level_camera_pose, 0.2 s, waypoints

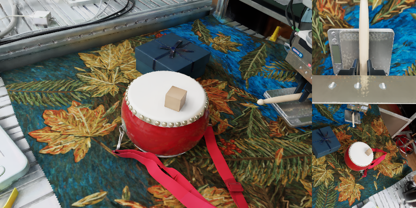R 390 404 503, 0 100 0, -25 0 97, 15. Camera 445, 4 67 74, 100 -6 0
R597601376500600500475500597015

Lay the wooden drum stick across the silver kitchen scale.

R597602376500600500475500597000
